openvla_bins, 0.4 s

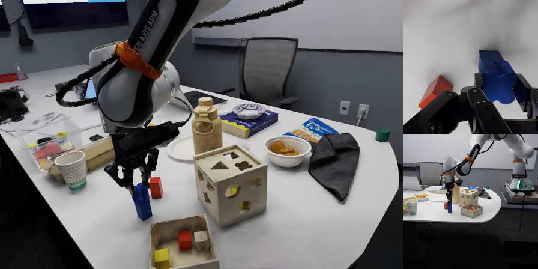R -159 135 653, 8 90 42, -72 35 -61, 36. Camera 481, -8 -90 -42

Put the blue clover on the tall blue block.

127 127 128 128 128 128 166
